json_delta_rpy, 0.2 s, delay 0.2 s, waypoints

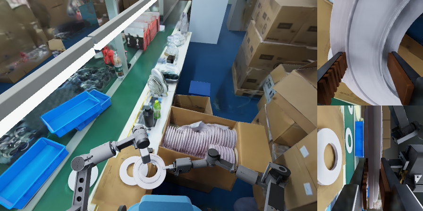R 302 1 166, -16 99 1, 0 -1 100, 9. L 356 123 183, -4 -3 -100, -93 -37 5, 38. Camera -43 10 1081, 69 4 -72, 3 -100 -2

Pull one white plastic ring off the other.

{"right": {"position": {"x": 2.2, "y": 0.0, "z": -0.3}, "rotation": {"roll": -0.5, "pitch": 0.1, "yaw": -1.4}, "grip": 0.07}, "left": {"position": {"x": -24.2, "y": -13.2, "z": -0.1}, "rotation": {"roll": -0.6, "pitch": 0.8, "yaw": -1.7}, "grip": 0.00}}
